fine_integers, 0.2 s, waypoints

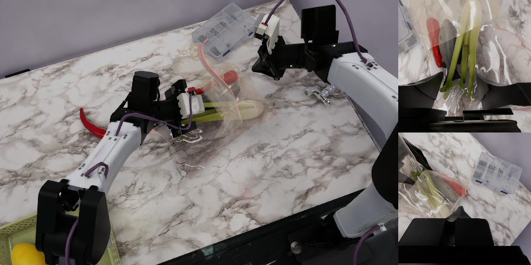R 472 -285 134, 59 56 -58, 71 -71 4, 0. L 448 -80 39, 5 -84 -54, -97 9 -22, 87. Camera 143 -10 743, 31 -10 -95, -33 -94 -1
47193,-28524,13423,-23386,-9977,-12323,0,44751,-7961,3868,14756,-18316,10431,8704

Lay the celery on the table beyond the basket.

46439,-27852,12861,-23360,-9732,-11667,0,44668,-7867,3721,14775,-18318,10427,4639
